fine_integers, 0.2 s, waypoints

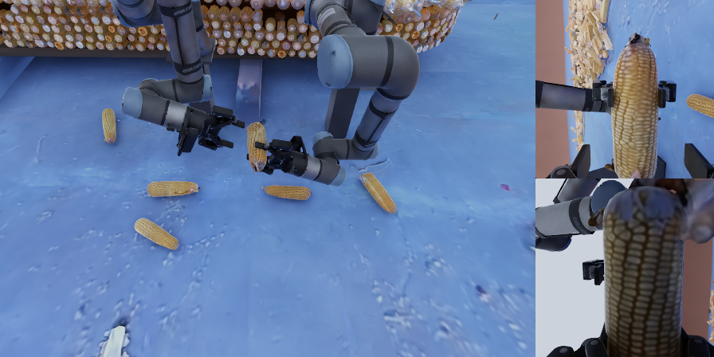R -456 62 368, -5 90 44, -2 44 -90, 57. L -417 106 391, 5 -90 -44, -2 44 -90, 88. Camera -1083 25 1047, 61 -1 -79, 0 -100 1
-45637,6168,36833,-11189,-313,448,5674,-41732,10567,39122,-709,26409,-16498,8760

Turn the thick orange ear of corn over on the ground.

-45567,6066,36786,-11185,-311,429,1634,-41751,7687,37599,-680,26425,-16484,8755
